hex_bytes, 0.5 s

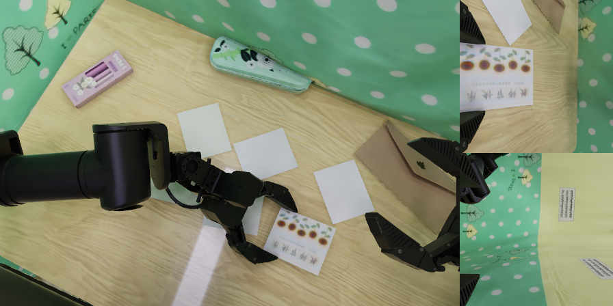R 189 464 100, -81 -17 56, 57 1 82, 108. L 103 734 34, 74 58 -35, -43 -1 -90, 88. Camera 765, 0 97 25, 100 0 0

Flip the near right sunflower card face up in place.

8028037FD80080080000078D81C86B80946180348A
